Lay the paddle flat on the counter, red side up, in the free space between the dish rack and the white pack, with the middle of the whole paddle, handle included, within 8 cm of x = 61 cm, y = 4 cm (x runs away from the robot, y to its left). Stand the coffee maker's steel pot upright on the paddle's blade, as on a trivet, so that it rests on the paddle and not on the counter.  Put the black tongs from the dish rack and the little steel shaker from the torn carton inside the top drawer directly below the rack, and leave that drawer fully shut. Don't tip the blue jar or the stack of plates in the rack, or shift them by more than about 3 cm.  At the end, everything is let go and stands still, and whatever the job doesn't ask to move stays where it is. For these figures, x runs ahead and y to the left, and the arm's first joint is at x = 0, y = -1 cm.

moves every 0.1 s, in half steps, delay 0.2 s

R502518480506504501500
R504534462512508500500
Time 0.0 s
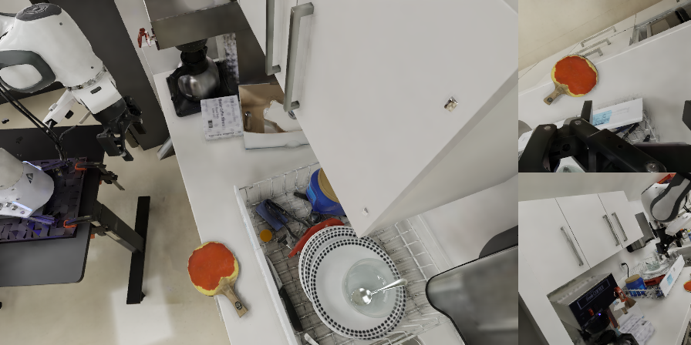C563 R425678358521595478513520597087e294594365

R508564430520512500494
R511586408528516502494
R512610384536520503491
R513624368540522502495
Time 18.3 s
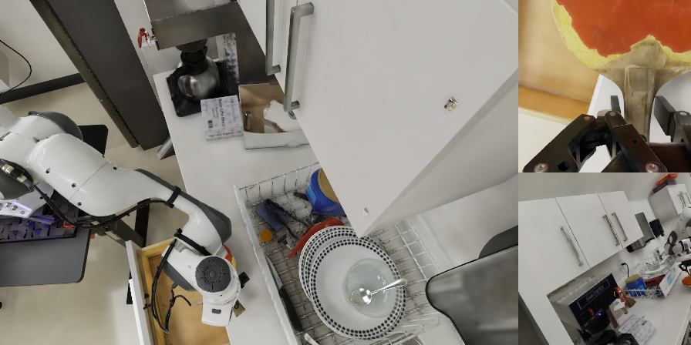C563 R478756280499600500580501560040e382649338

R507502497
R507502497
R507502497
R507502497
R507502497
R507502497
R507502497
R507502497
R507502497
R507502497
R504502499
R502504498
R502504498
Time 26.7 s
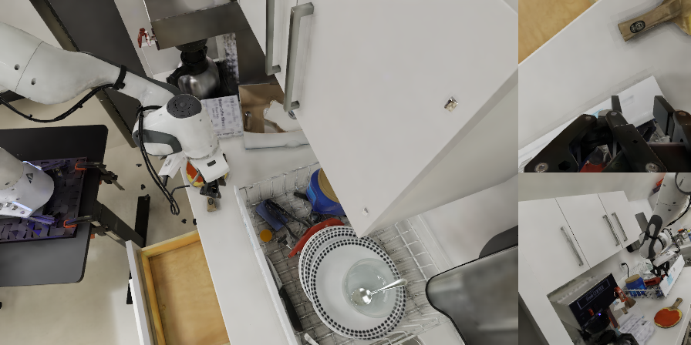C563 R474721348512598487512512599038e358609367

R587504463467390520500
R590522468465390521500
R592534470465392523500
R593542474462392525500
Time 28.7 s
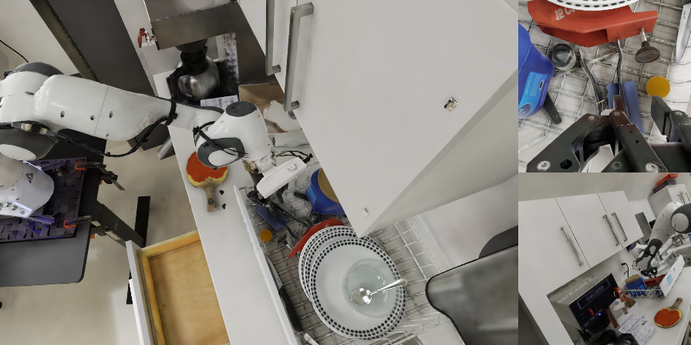C563 R514732341527591469422502438034e382639359

R522520492495496497500
R520520492495498497500
R518522492495500497500
R517520495
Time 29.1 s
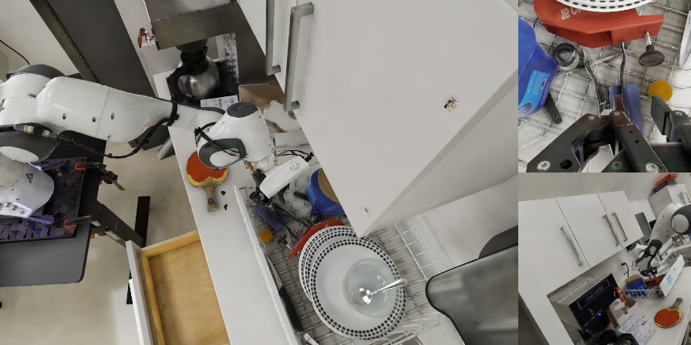C563 R515732341528591469424501435034e382641359

R513516497
R511506498
R504500499
R500494500
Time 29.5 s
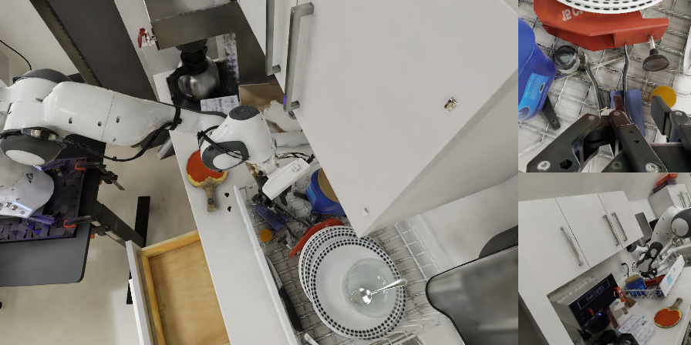C563 R517735340529590467425500434034e384644358

R498494502
R496496501
R494498501
R494500501
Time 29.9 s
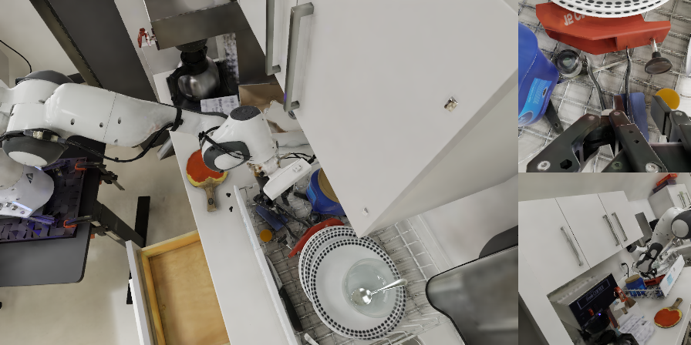C563 R518735340529590467424501435034e384645358

R494500501
R494500501
R494500501
R494500501
R494500501
R494500501
R494500501
R494500501
R494498501
R496498501
R496496501
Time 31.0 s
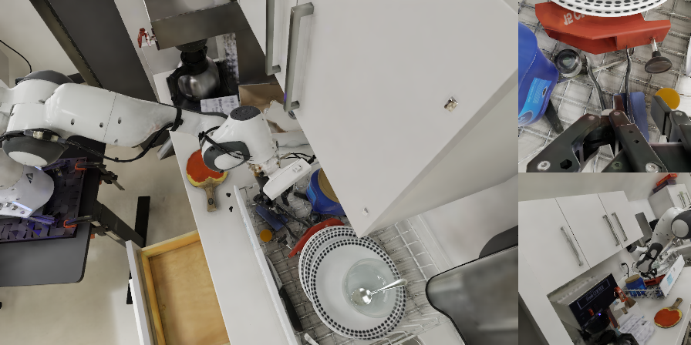C563 R518735340529590467424501435034e384645358

R496496499
R498496500
hold
hold
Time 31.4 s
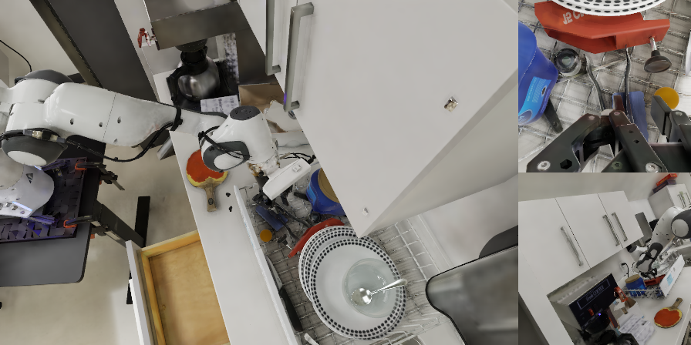C563 R518735340529590467424501435034e384644358

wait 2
R504524493
R511546484500498502500
R519570475
R528588465
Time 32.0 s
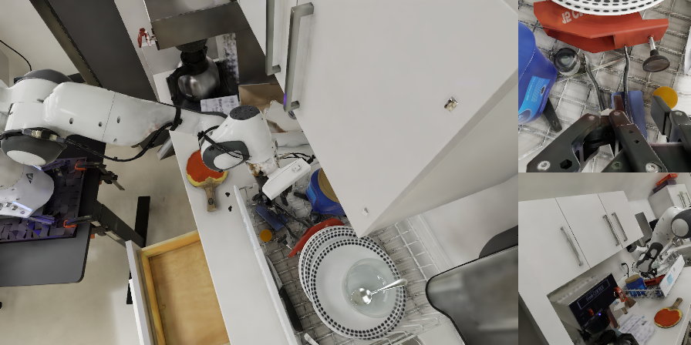C563 R517736340528590467424500435034e384645358

R538588463
R548582465499494496500
R553570470499492494500
R554562475499492494500
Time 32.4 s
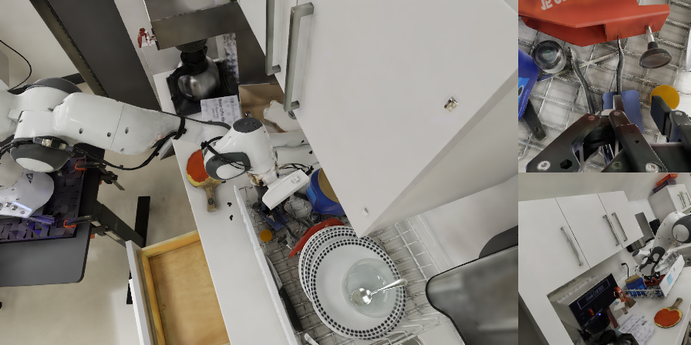C563 R516746336525591467423498436034e386651357

R552552478499492494500
R547548479501494494500
R541542482501494494500
R536538483501494496500
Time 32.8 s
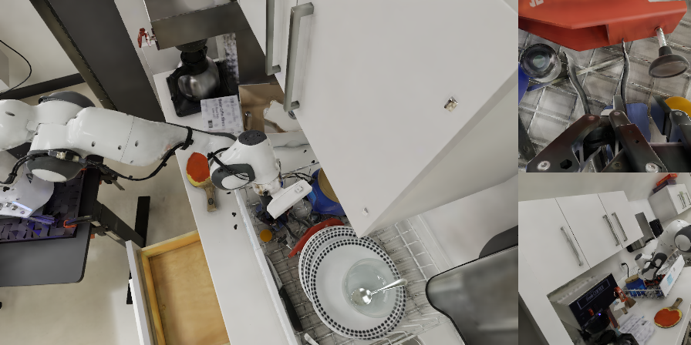C563 R520755333526590466423498436034e388661356

R529528488501494496500
R526520493503494496500
R521512496
R519510498
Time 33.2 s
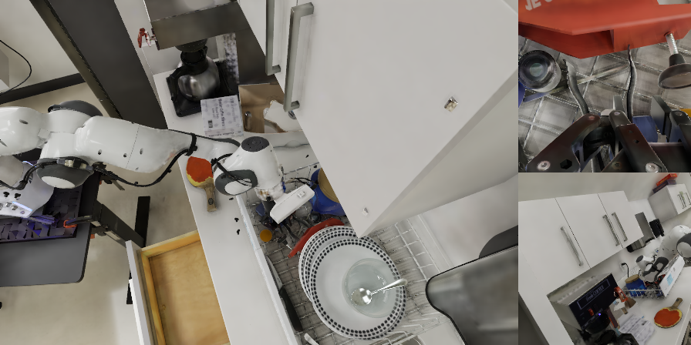C563 R522758331527590466424499436034e389668356

R517510497502496498466
R515510499502496498466
R515508499502496498470
R516498499503498496480
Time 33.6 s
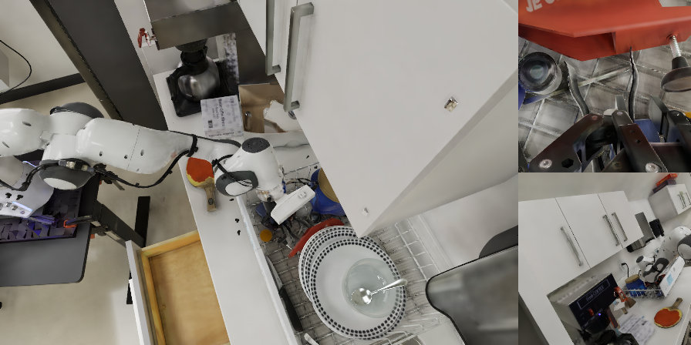C563 R522759331527590466424498435024e389670356

R518486500503498496491
R515480499503500496494
R510482500501500496494
R509486498498500498494
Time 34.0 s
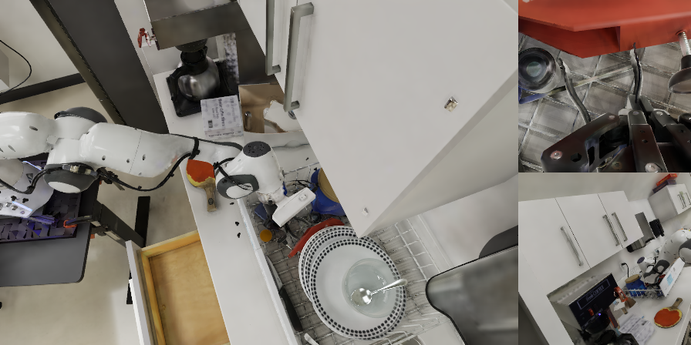C563 R523761331528591468425499434006e389674356

R505490495
R503492495
R504494493
R503494495
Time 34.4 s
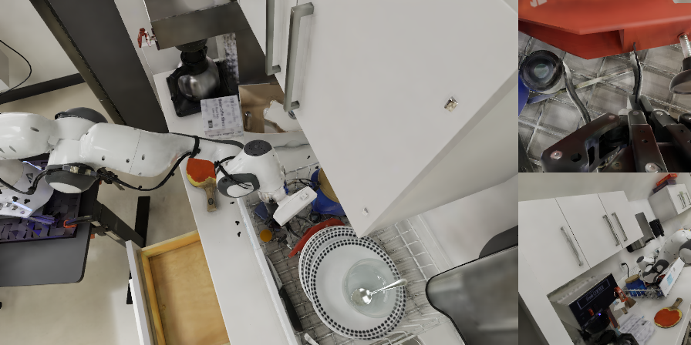C563 R524760332528591468425500434006e389674356

R501478494
R501460496
R496442497
R492426498
R479410494
R461402490
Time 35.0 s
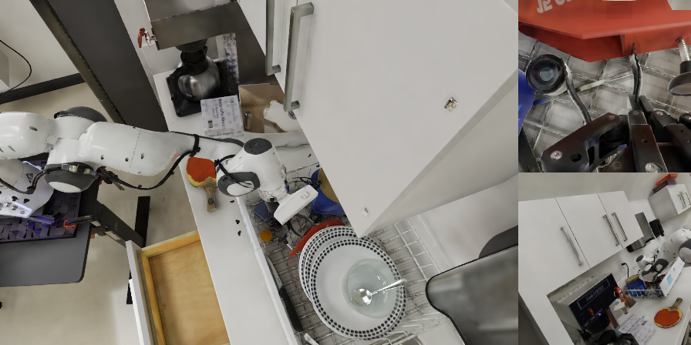C563 R525757332529590468425501434006e389672356

R442398484
R428400483
R418404483499498506494
R413410486499498506494
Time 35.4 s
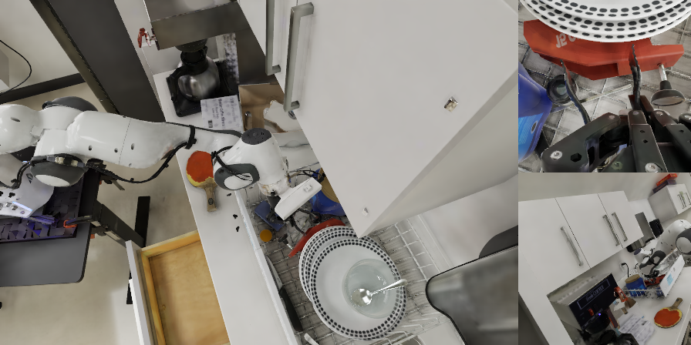C563 R525739329531589468425503434006e387659354

R414428492499498506494
R418444499498498508494
R431472508499498506494
R443492511499498506494
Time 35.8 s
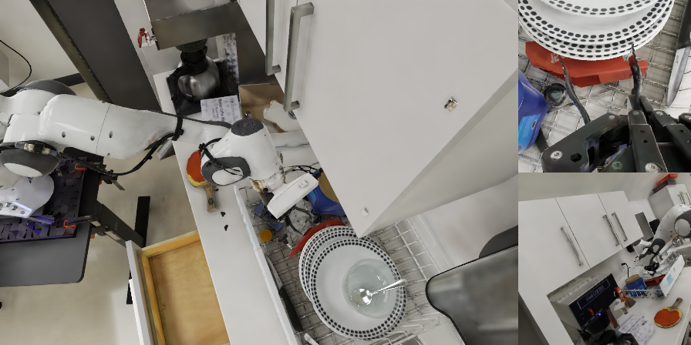C563 R520725325531589467424502435006e383644353

R453506511
R461510510
R465508509
R468506508
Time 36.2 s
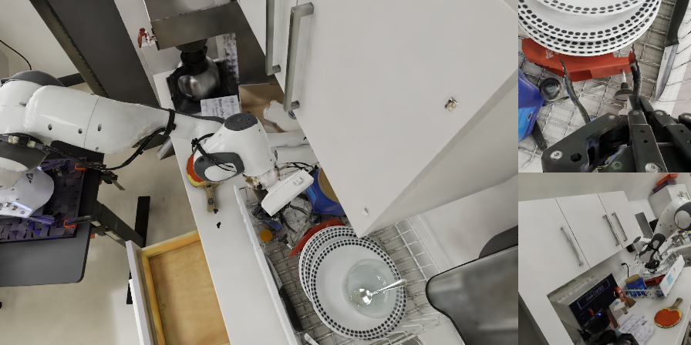C563 R516724325529590468425501434005e381639353

R466508507
R464520507
R466534507501502506494
R470542506501502506494
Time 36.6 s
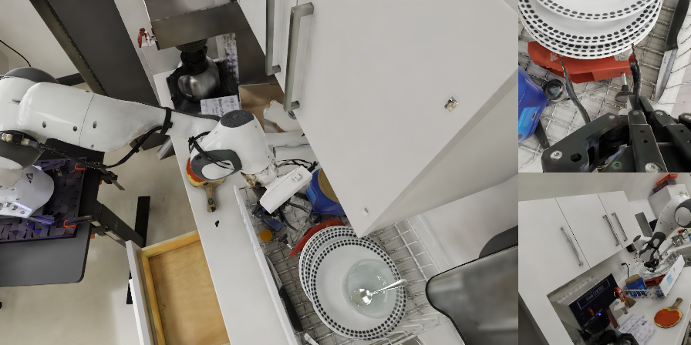C563 R516719326532589467426502433005e379636352

R481538504501502506494
R490524500
R500508498
R505500497
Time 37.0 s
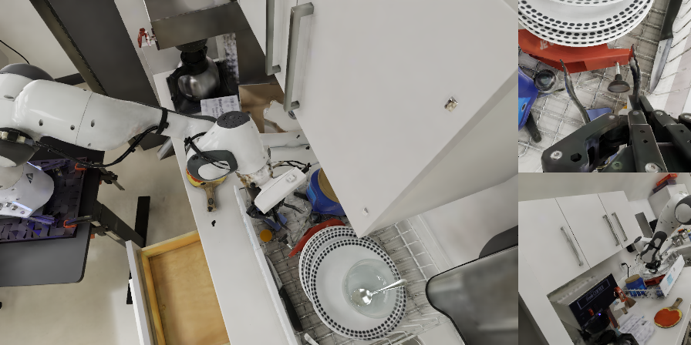C563 R512724327529590467425500434005e378634352

R507498497
R506498499
R506498499
R506498499
R506498499
R506498499
R504502499
R504504501
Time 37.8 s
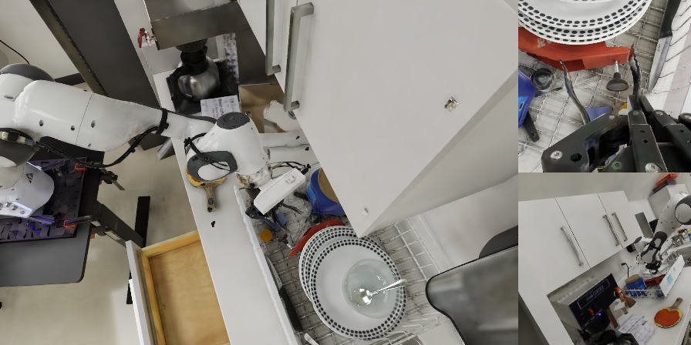C563 R512724326529590467425500434005e378634352

R502506500
R502506500
R502504500
hold
hold
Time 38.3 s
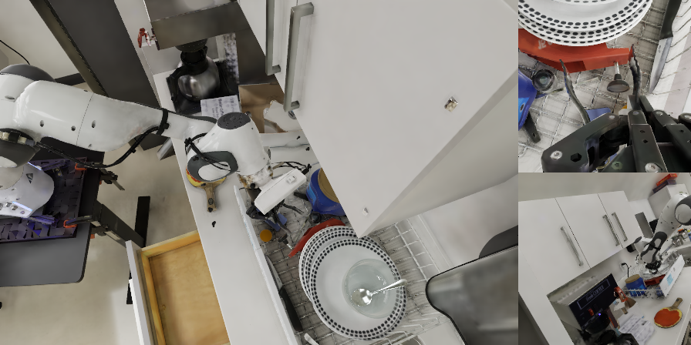C563 R512724326529590467425500434005e379635352

hold
hold
hold
hold
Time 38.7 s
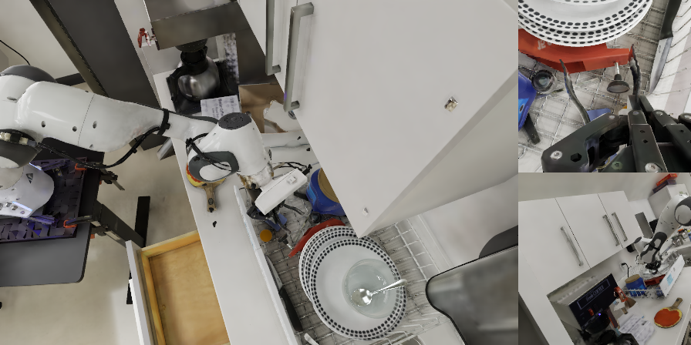C563 R513724326529590467425500434005e379635352

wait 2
R479498483
R458496467
R422492441
R390486420
R359486401500502498494
R334488394500504500494
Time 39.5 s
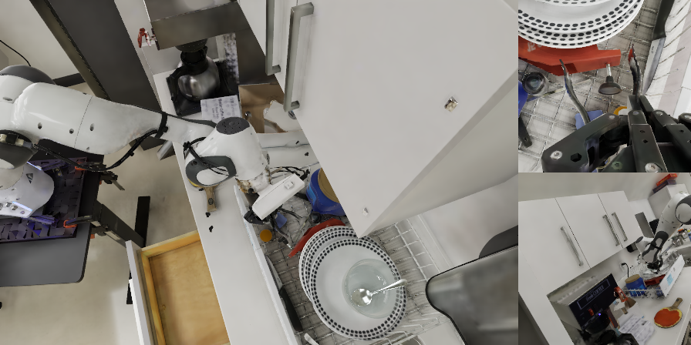C563 R509725322528590467424500435005e377633351

R322502394500512500494
R317514397502516500494
R322532404502526498494
R329544407503532496494
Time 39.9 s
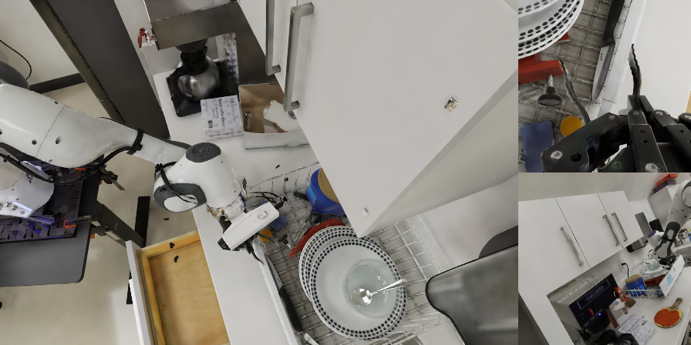C563 R489726301525590464420498440005e368621345

R337556409501538494494
R345562411501542494494
R355570413501544494494
R363574414503544495494
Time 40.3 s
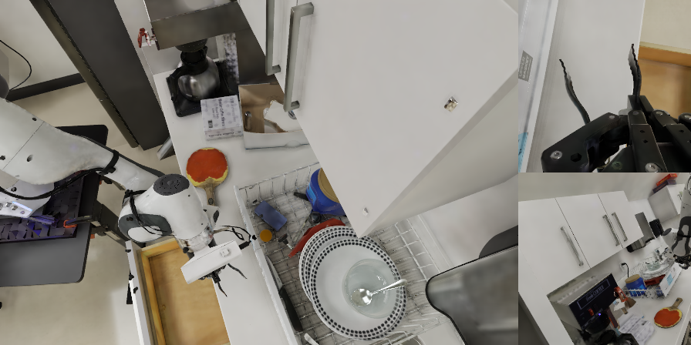C563 R467735283517590460410497456005e362617341

R383590425504538493494
R400610432502534492494
R423632447502526492494
R443648460502520492494
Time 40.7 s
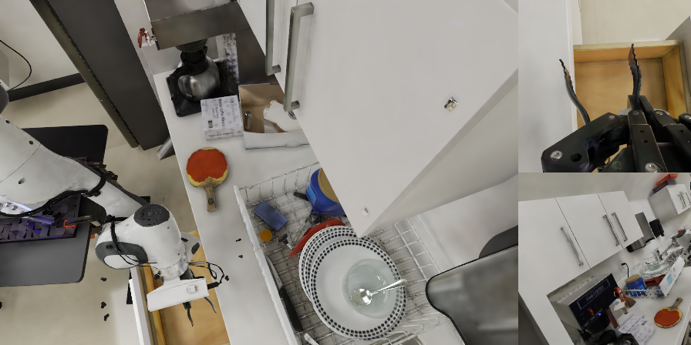C563 R450746270508590457403497475005e362618338

R466656475501512494494
R485658483501506494494
R503658484499502494494
R511658486499500494494
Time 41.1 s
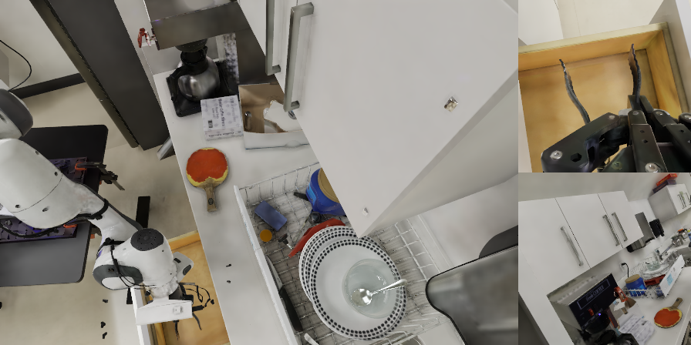C563 R438770264504590457401497485005e370630334

R513644486497500493494
R515632485497498493494
R517602487497498493494
R517578489498498491494
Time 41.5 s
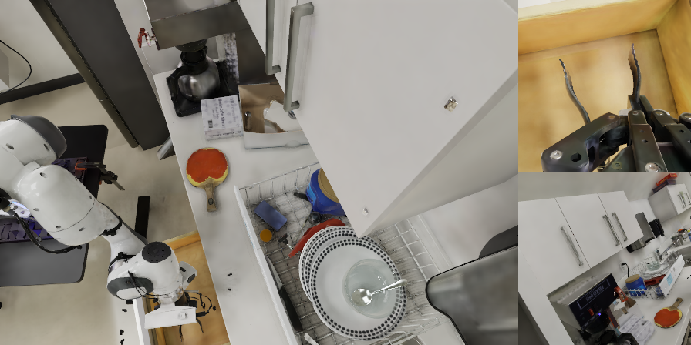C563 R438790263503591458401497486005e377645331

R516554491498498491494
R512542492499498494494
R509524494499500494494
R509512496499500494494
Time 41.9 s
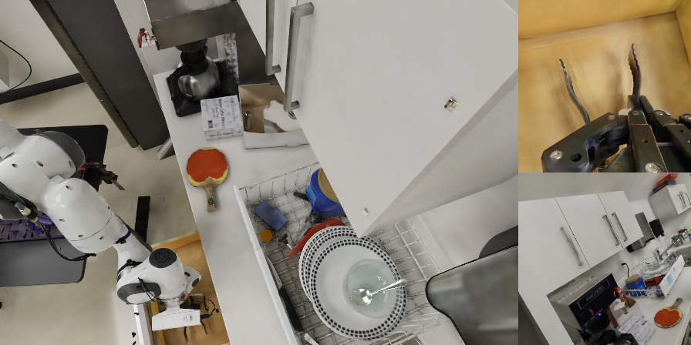C563 R439804262504590457401497485005e381657330

R507502495499500494524
R503498496501500494524
R502498498501500494523
R500498500501500494513
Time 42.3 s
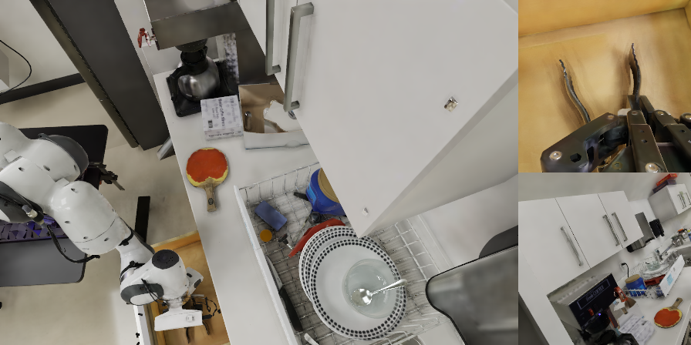C563 R440806262504590457401498485017e381660330

hold
hold
R495500503
R495500503
